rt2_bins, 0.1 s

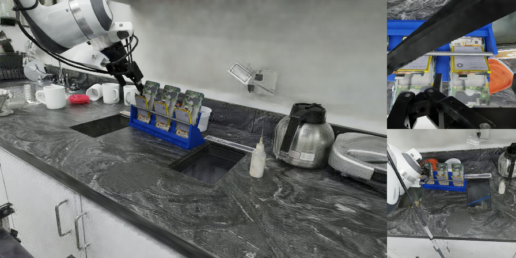R 604 155 155, 51 -5 -86, 10 100 0, 88. Camera 13 -468 324, 80 49 -34, 55 -83 7

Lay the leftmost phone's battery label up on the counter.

0 128 128 128 128 128 128 1
